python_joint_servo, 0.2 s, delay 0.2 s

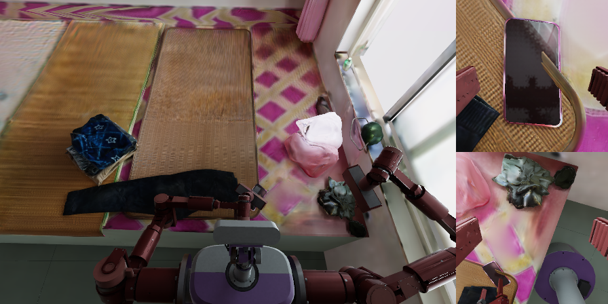R joints 36 23 14 -120 98 119 125, 334 -476 387, 13 -23 -96, -95 -30 -6, 92. L joints 13 98 -2 -87 -37 79 -58, 435 -116 76, 36 -28 -89, -61 -79 1, 92. Camera -2 55 1310, 50 -1 -87, 1 -100 2
right.servo_j([0.626, 0.400, 0.240, -2.103, 1.708, 2.075, 2.184])
right.gripper.move(0.092)
left.servo_j([0.229, 1.704, -0.029, -1.526, -0.648, 1.370, -1.006])
left.gripper.move(0.092)

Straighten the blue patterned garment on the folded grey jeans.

right.servo_j([0.626, 0.414, 0.242, -2.095, 1.712, 2.077, 2.195])
left.servo_j([0.220, 1.706, -0.017, -1.524, -0.654, 1.363, -1.016])
